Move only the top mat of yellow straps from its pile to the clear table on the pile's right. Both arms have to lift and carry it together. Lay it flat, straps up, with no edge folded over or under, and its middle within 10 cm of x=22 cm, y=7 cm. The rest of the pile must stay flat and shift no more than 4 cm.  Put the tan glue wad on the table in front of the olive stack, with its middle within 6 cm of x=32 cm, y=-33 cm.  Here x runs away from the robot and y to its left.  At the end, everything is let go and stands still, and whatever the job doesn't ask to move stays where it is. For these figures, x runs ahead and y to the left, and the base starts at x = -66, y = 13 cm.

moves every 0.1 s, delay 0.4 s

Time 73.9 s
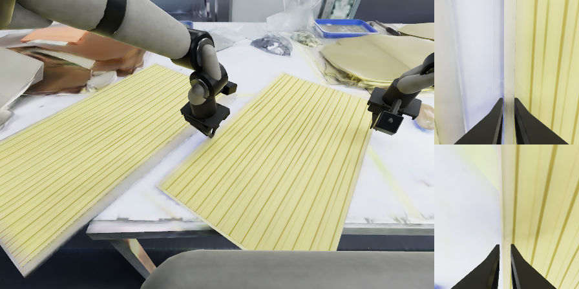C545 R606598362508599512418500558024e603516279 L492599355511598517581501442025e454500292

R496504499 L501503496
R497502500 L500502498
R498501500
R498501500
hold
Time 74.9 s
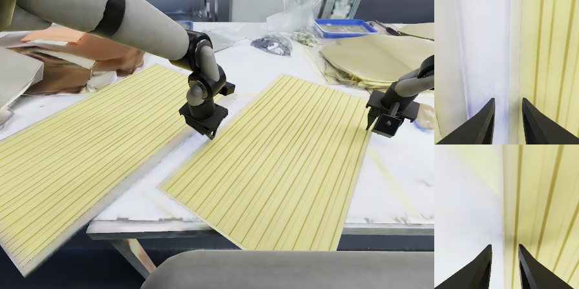C545 R605600362508599511418500558026e602516279 L491600355511598517581501442027e454499291

R503443502 L503444503
R505450502 L503454501
R506461501 L502466501
R505479499 L502481501
R504490499 L501492500
R504494499 L502496500
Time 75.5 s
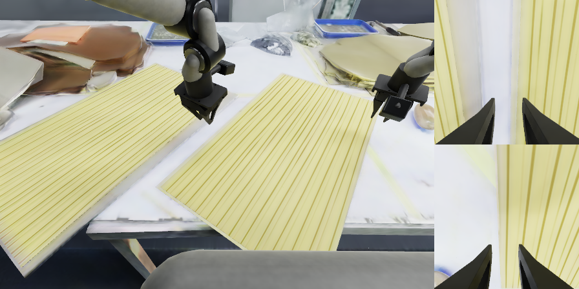C545 R603584362507599510418500557026e602512278 L490582355510598517581502442026e454493287

R504494499 L502497500
R504494499 L501497500
R504494499 L502496500
R503494500 L502497500
R501495501 L501497501
R501497500 L500498501
hold
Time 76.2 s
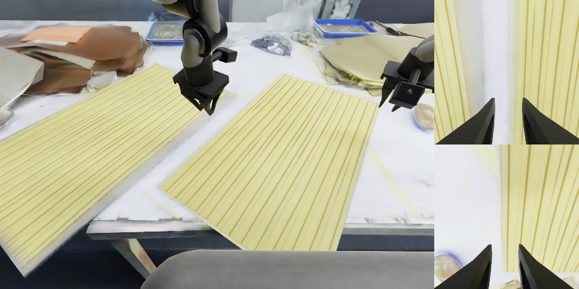C545 R604580361507599510418500557026e601509277 L491579354510598516581501442026e454491285

hold
hold
hold
hold
hold
